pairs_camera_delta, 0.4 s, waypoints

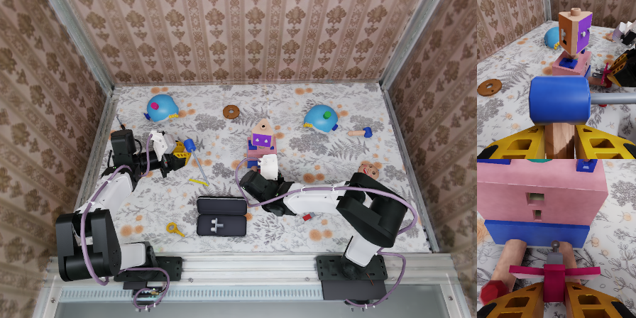R 99 57 995, 4 -35 94, 99 -9 -8, 14. L -159 -22 906, 87 -25 42, 44 78 -44, 18. Camera 958, -3 -49 -87

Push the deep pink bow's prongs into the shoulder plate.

R: position x=-17 y=-15 z=-11 rotation rx=+2.4 ry=-4.7 rz=+1.7 grip=-14 | L: rotation rx=+0.1 ry=+0.0 rz=+0.0 grip=-18
